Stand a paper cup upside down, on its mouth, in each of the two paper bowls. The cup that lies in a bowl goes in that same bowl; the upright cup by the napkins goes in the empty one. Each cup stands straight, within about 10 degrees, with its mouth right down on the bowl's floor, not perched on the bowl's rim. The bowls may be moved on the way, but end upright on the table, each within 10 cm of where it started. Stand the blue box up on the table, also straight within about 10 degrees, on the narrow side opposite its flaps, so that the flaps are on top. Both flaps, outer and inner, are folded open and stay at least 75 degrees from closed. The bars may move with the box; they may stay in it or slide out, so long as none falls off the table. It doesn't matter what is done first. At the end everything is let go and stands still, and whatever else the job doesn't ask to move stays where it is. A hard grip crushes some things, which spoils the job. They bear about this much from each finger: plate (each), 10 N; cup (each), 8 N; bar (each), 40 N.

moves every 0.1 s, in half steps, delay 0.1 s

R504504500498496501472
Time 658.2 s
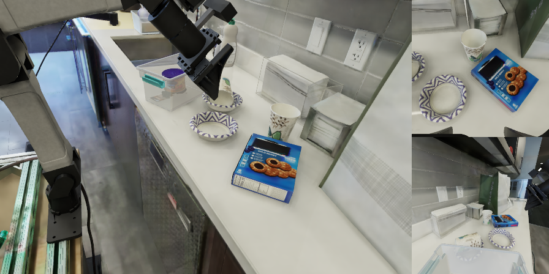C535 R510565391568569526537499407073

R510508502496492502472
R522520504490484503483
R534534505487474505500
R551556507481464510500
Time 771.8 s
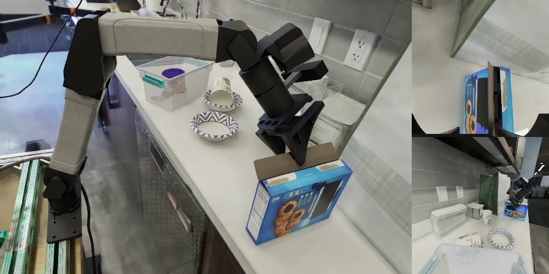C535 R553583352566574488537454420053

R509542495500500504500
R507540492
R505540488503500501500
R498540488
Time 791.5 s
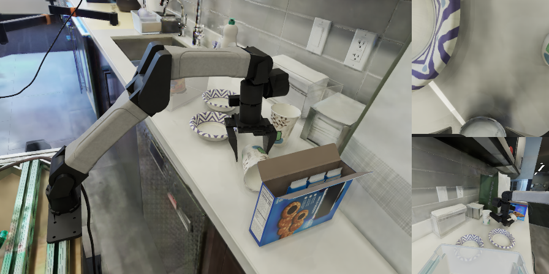C535 R543613389512599496599488506075

R513496495502500495495
R513498495502500495495
R513498495502498495495
R511498499503498496495
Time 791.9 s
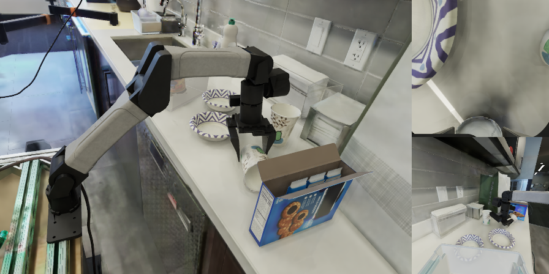C535 R544612389513599496599487506068

R506498499501498497495
hold
hold
hold
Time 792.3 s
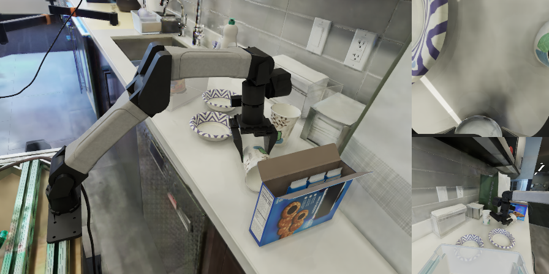C535 R545612389515599496599486506063

R496484502502500499500
R496470502503500496500
R496454502502500492500
R496440502505500488500
R494420501506500486500
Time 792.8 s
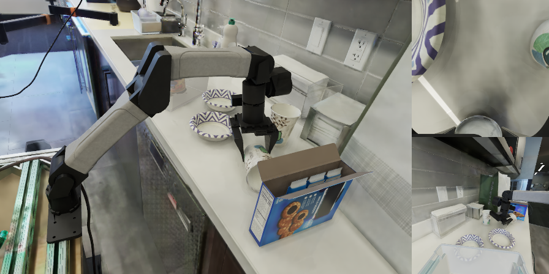C535 R545612389516599497599485506063

R493396499509500479500
R490372498511500474500
R484358499512500471500
R483346502515500465500
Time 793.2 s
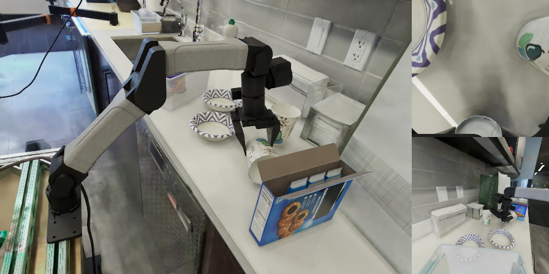C535 R546602389524597500597476506063

R482344505519500463500
R489346522525504457500
R501350540534506453500
R523356569546508446500
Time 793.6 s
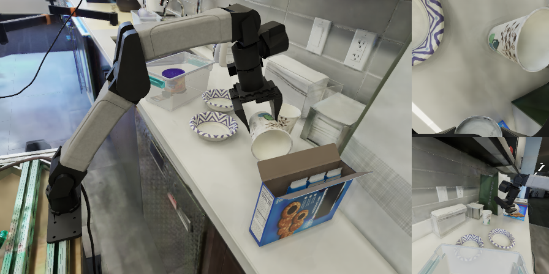C535 R546583389541591507591459502063

R534358595558510442500
R540358622570508440500
R543354636579508440500
R537356643585504443500
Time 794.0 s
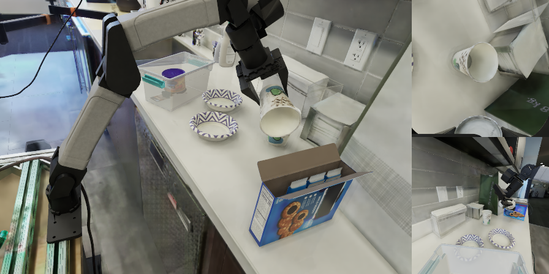C535 R553568403564573525577438486063

R530364647591502450500
R518380653593494458500
R510388660596490463500
R492402665598482471500
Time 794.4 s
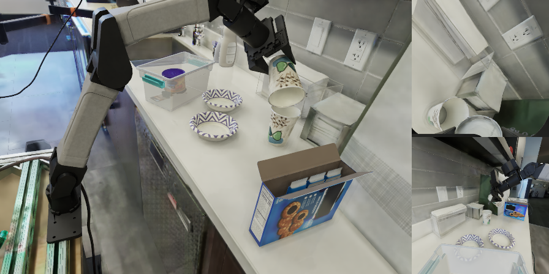C535 R559557424577544547563433460063

R479408665599478477500
R455428659598472484500
R439440654596468490500
R419466642591464497500
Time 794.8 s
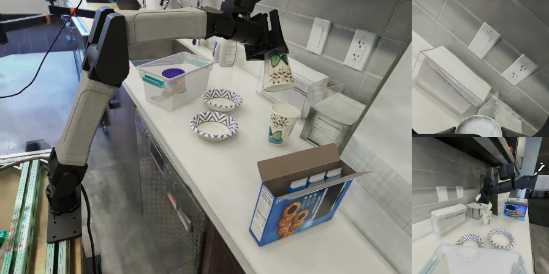C535 R558558448574518565564449442063

R407478633587460502500
R393492613579458508500
R384498598574458511500
R385506577566460513500
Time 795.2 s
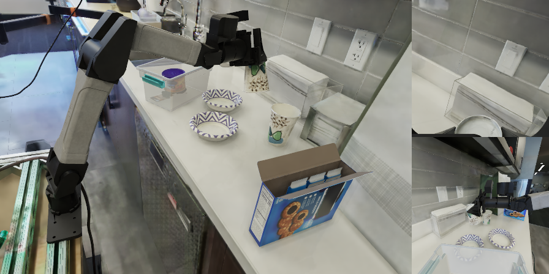C535 R546569466562500578576474440063

R387514564555462514500
R405512548545470512500
R424514536533474512500
R445510525523482510500
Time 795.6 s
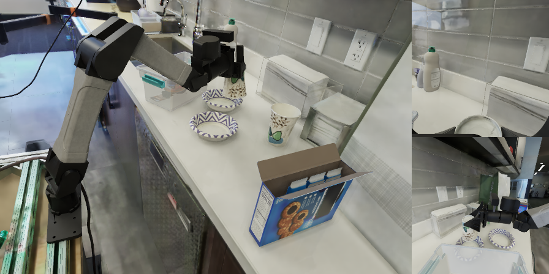C535 R533576473552488585584491447063

R464516517514486509500
R473518514509490509500
R478520514505490509500
R478524514502490508500
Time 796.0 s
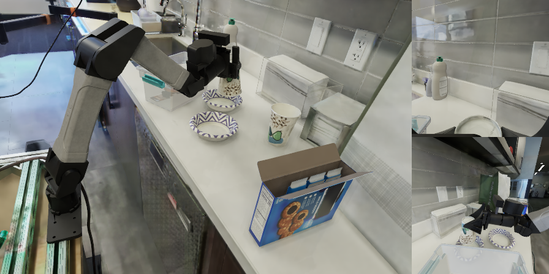C535 R531574474550482585585494448063

R481528515500492509500
R481532515498492510500
R482532514498492510500
R483532511498492510500
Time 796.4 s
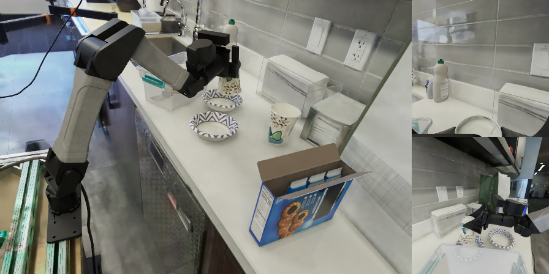C535 R530575474549482585586496450063

R489522508497494506500
R493508504
R498496501
R500496500
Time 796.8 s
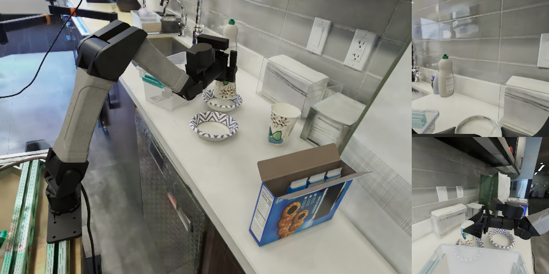C535 R529579475547485587588498452063

R500496500
R502496499
R502496499
R500496500
R500496500
R502496499
R502496499
R500496500
R500494500
R500494500
R500492500
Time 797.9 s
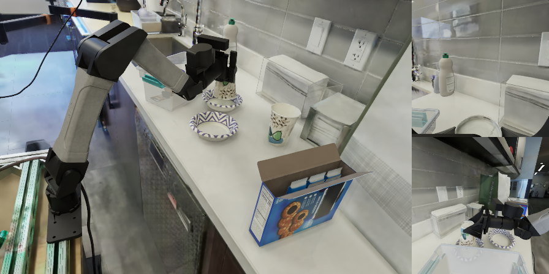C535 R529579475547486587588498452063

R500492500
R502492499
R502498499502502499500
R502506499501504502500
R502522499497508504500
R504540500497512506500
R507556496493514508500
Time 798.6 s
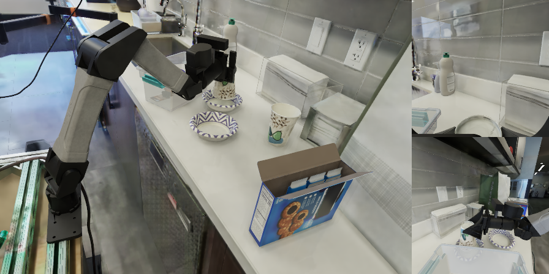C535 R528579476547486587588498452063

R511570494491516509500
R513570491491514509500
R515576490489514510500
R513574491489514510500
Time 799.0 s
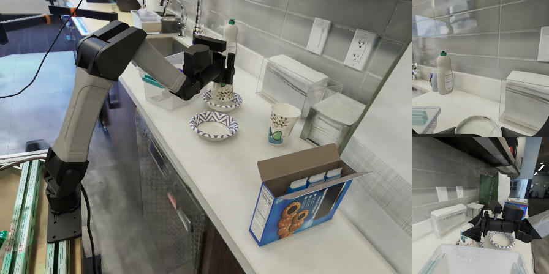C535 R528583477551488585586499449063

R511574492489514510500
R510568493490512507500
R509564491490510507500
R509560491492510506500
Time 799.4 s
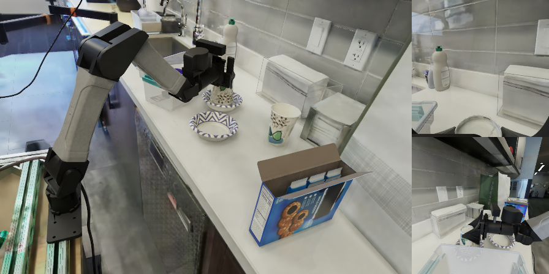C535 R528586477554490584584500446063

R511554490492508506500
R509552491491508505500
R507550492493506504500
R507550492493506504500
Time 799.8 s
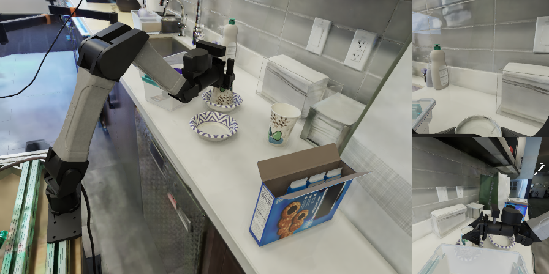C535 R528586477555491583584501445063

R507550492493506504512
R505540493493504504512
R504518495498504501507
R504496498
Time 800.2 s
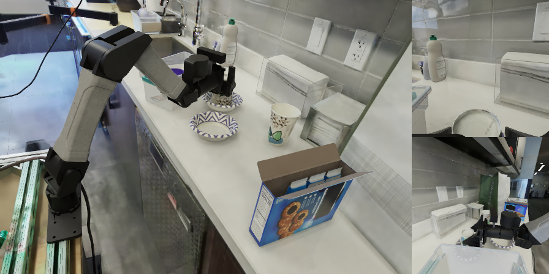C535 R529594476557496582582501443075

R502478499
R500470500
R500470500
R500470500
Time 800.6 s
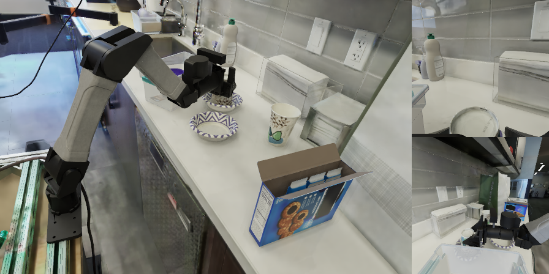C535 R529594475557496582582501443075

R498470501
R498470501
R498472501
R498472501
R498472501
R498472501
R498472501
R498470501
R501470502
R501474502
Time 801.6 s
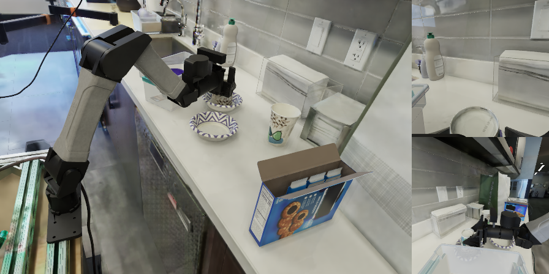C535 R529592475557496582582501443075

R501486502
hold
R498504501
R500504500
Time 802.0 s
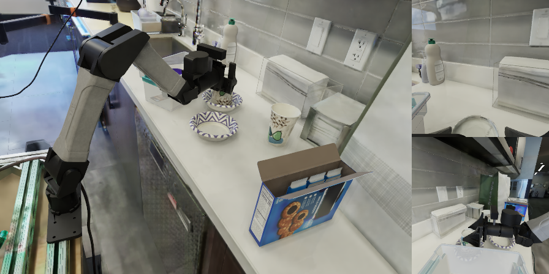C535 R529590475557494582582501443075

R500506500
R500506500
R500504500
R500504500
R500504500
R500504500
R500504500
R497498495
R493490490
R489474474501500497500
R483458459503502496500
R491442437502502492500
R500440423502504490500
R522454414500504491500
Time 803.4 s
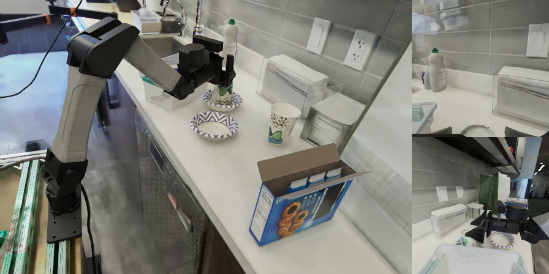C535 R527578470557488581582499442075

R536474411496504493500
R539490420493502495500
R538506426487500498500
R534512428487500498500
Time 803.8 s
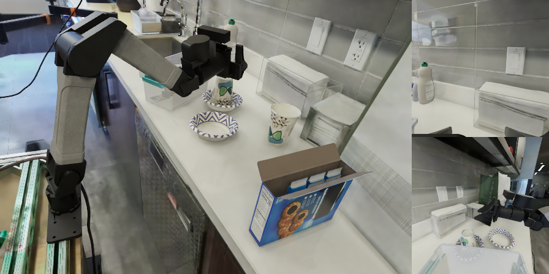C535 R535569456560483578578496438075

R535508425486498496500
R525508444489498497500
R523514440487498498500
R524516438488498499500
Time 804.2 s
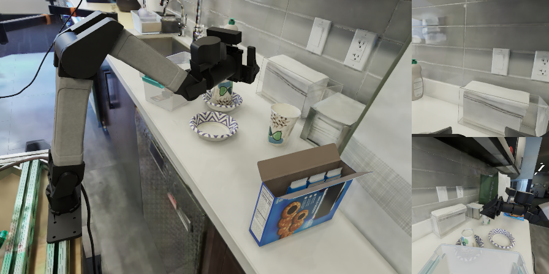C535 R541568446562484577577492436075

R529516426487498498500
R523514436488498499500
R520524435489498501500
R515532435488498504500
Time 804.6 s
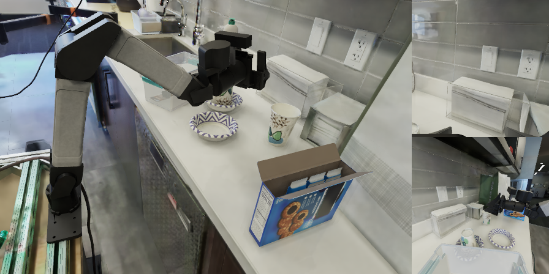C535 R547568435564486576575489435075

R516538428487498505500
R512538437488498507500
R509550436489498508500
R505560436488496511500
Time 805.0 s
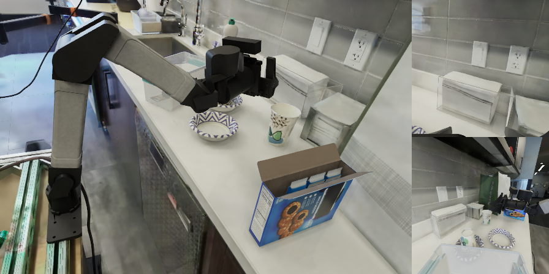C535 R551570425565489575574487434075

R504572430487496514500
R504566439489498513500
R503574442490498515500
R501584445489496517500
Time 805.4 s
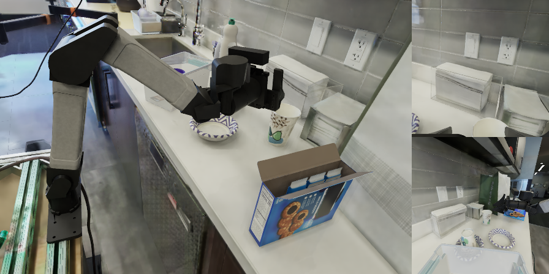C535 R554574414566493575574487434075

R501596438489496522500
R509616436489496526500
R513632443490496528500
R507626467492494527500
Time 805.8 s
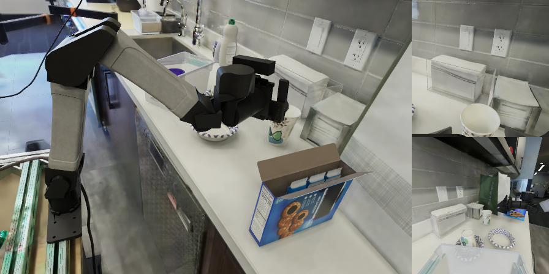C535 R556579405566498575574488434075

R509634491493492529500
R509628504494490528500
R507608505494492523500
R511598512495492521500
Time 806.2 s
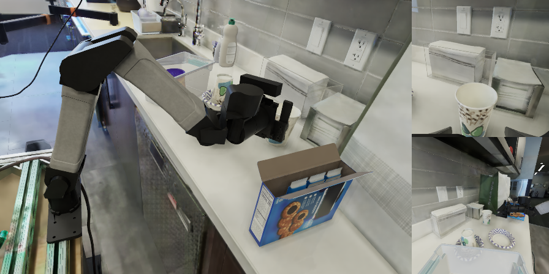C535 R557594404564507576577495436075

R514578518496492514500
R519566519497492511500
R513562516498494510500
R508560519498494510500
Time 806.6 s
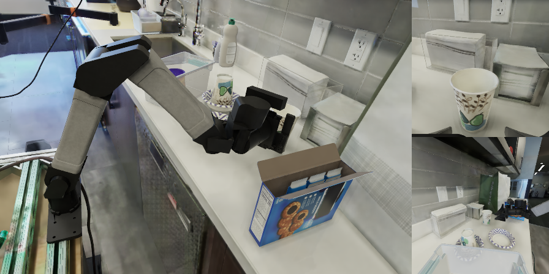C535 R560600405563510577577498437075

R505558518498494510500
R507556517498494510500
R506554515498494508500
R505552513498494508500
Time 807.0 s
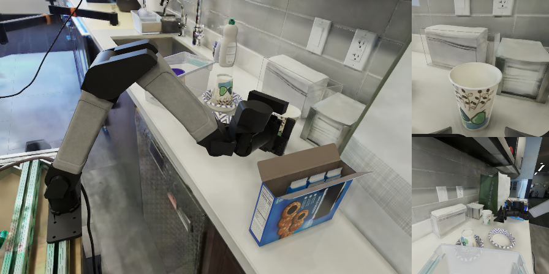C535 R560603407562512578578499438075

R505552513498494508500
R506554515498494508500
R503552514498494508500
R501548511498494508500
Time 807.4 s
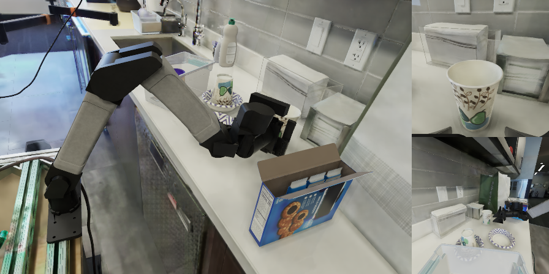C535 R561605408561512578579500438075

R499544507499496507500
R498540505499496507500
R498540505499496507500
R498540505499496507500
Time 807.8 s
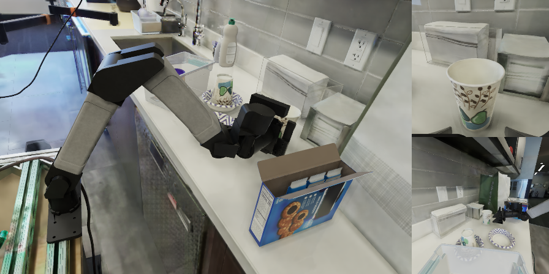C535 R561606408561513578579500439075

R500536504498496505500
R500520504
R499502503
R501492502
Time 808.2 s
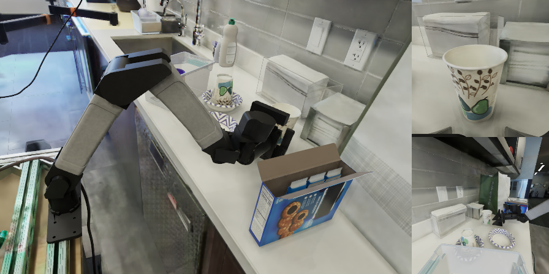C535 R561612409559516579580503440075

R503492501
R503494501
R500496500
hold
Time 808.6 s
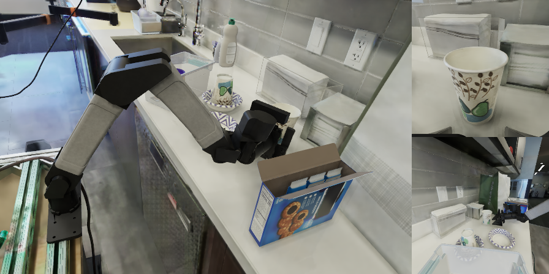C535 R561611409559515579580502440075

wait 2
R504500507
R509502513
R520504530
R531510538
R529518530
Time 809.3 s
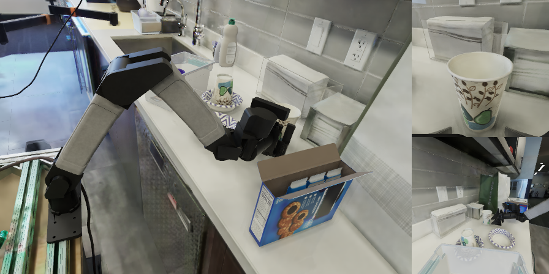C535 R563609414557513581582500443075

R526524523500506504500
R523526513499508507500
R525524509499510507500
R523520510499510507500
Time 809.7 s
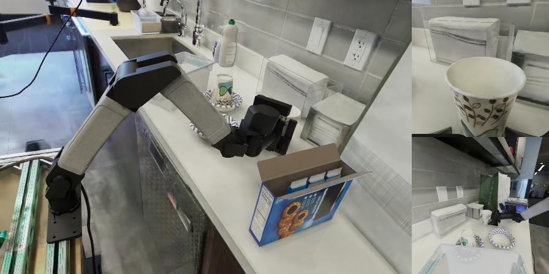C535 R565610418556512582583498444075

R521520509499508507500
R515522503499508507500
R514526501500508509500
R514528501500508509500
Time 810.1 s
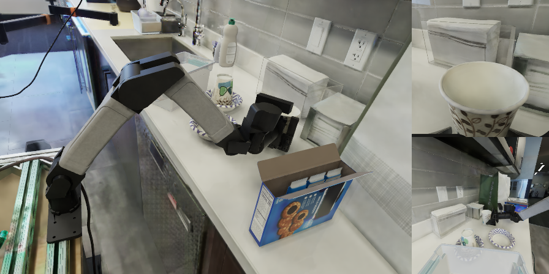C535 R567610421556512582583497444075

R516526505500508509500
R514522504500508509500
R512520501500508509500
R509518495500508509500
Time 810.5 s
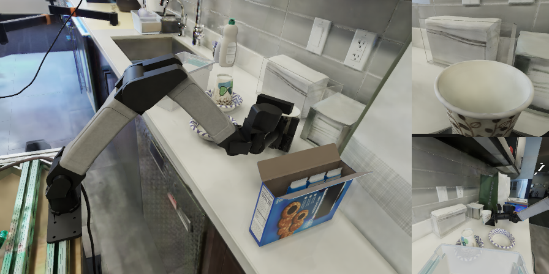C535 R568610423556512582583497444075

R510522493500508509500
R509522491498508510500
R507522492498508510500
R505520493500506509500
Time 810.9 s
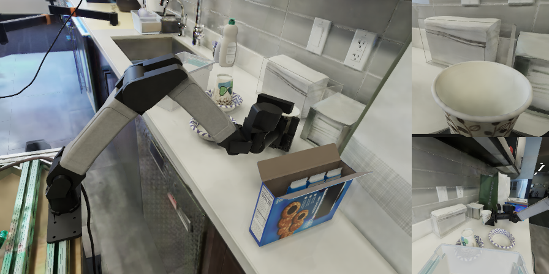C535 R569611422557513581582498443075

R503514494501504506500
R503508496
hold
R501496497
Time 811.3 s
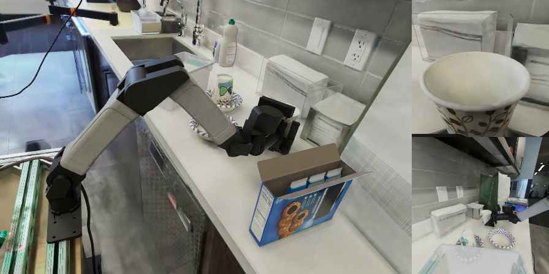C535 R569614422558514580581500441075

R502496499
R502496499
R500496500
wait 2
R500498500500500500495
R500496500500500500495
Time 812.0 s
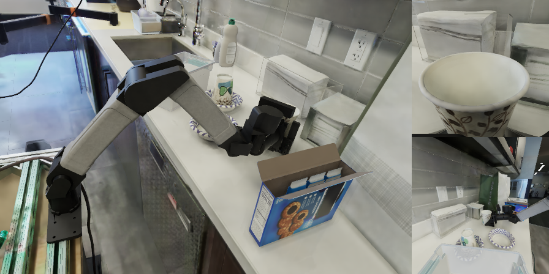C535 R569613422558514580581500441071

R500498500500500500495
R500498500500500500495
R500498500500500500495
hold
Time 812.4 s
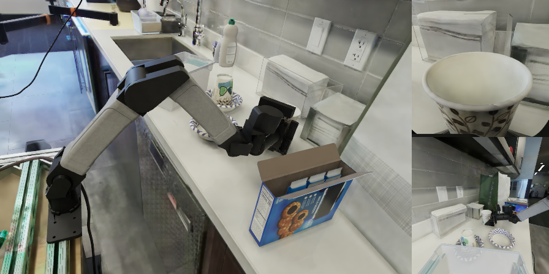C535 R569613422558514580581501441065

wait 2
R500486500501500497500
R500476500502500495500
R500460500502500492500
R500444500503500489500
R499428498505502493500
R497410499507506496500
R491398496510512511500
R487390493513518525500
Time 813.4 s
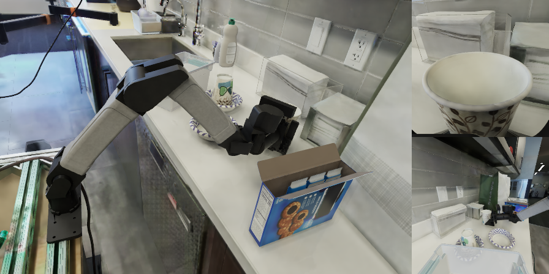C535 R569611421559516579579505439065

R481388485517526541500
R471398484521532557500
R459424479521538570500
R452448473522542579500
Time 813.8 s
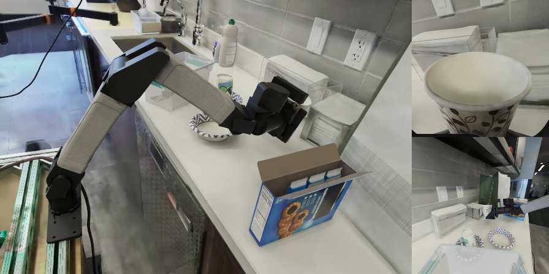C535 R568597419566523572567526430065

R445476468520546585500
R440492464519548587500
R433498459518550585500
R431494455517554584500
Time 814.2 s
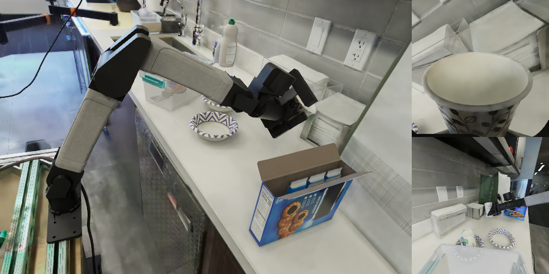C535 R562597415567545560533554422065

R425486452514558578500
R423474448512560575500
R417468442509564572500
R414466437508566570500
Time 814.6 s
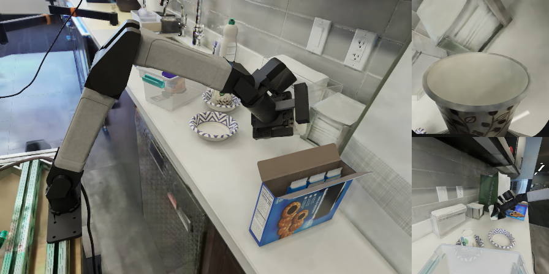C535 R553599410558567545488562422065

R408466433504568568500
R404468429501570565500
R407474436498562560500
R415478443496556552500
